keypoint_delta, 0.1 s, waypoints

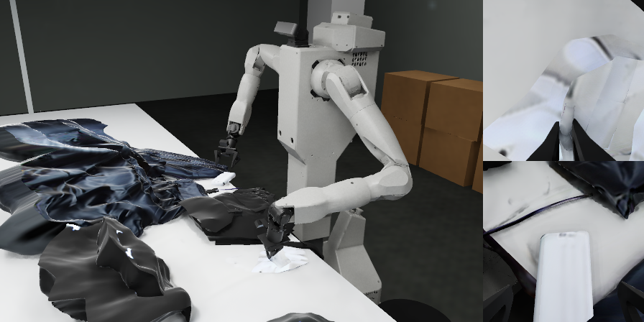R -92 838 2238, -26 72 -64, -93 0 38, 89. L 107 896 1432, -12 96 23, 86 -1 51, 11. Camera 927, 0 34 94, 100 0 0

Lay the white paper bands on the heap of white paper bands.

R500500500503499498495500504 L498504499493500497501499502
